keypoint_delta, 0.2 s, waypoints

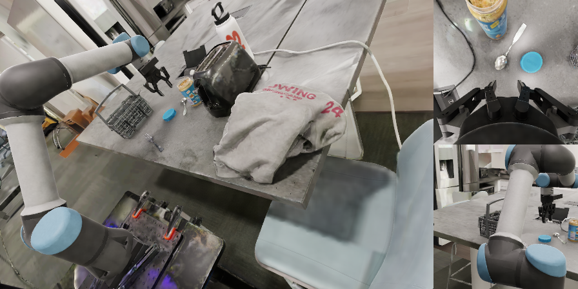R -547 408 1033, 5 100 -5, -73 0 -68, 53. Camera 501, -36 60 71, 86 52 0

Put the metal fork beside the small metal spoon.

R427433519486500524523500485
